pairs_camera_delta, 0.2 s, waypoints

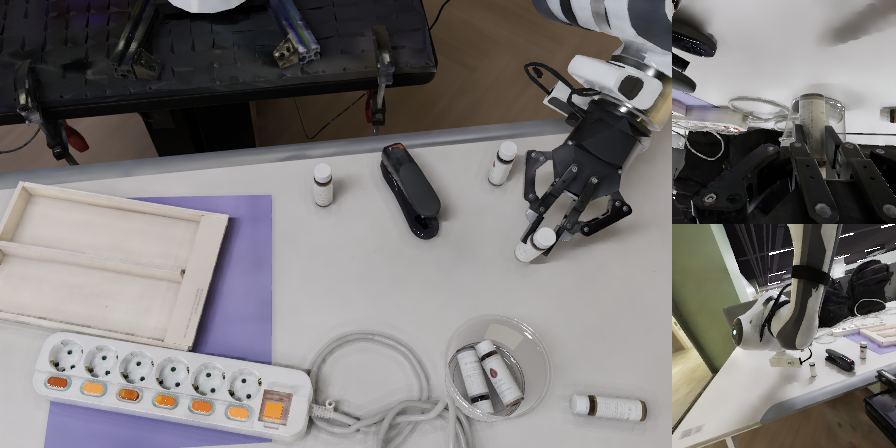R 236 18 774, -50 84 21, 84 53 -11, 23. Camera 788, 0 -45 -89

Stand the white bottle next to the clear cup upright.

position x=+16 y=+18 z=+27 rotation rx=-10.2 ry=+2.8 rz=-1.2 grip=-23
